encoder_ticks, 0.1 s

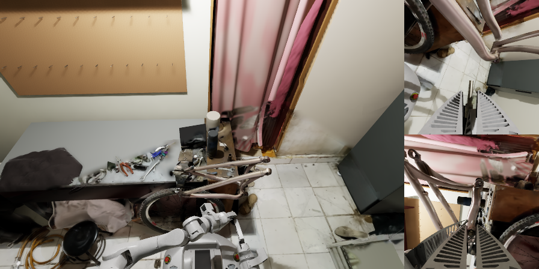R joints -130 3 4 -117 77 -8 35, 344 -188 857, 99 16 0, 2 -14 -99, 16. L joints 44 38 68 -136 -121 -17 61, 375 -171 865, 38 -63 -68, 27 -63 73, 27. Camera -53 17 2009, 67 -3 -74, -5 -100 0
570,2078,2089,713,2925,1956,2443,16,2544,2479,2826,506,677,1855,2736,27

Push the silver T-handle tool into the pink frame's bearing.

570,2078,2089,713,2925,1956,2443,0,2544,2479,2826,506,677,1855,2736,30
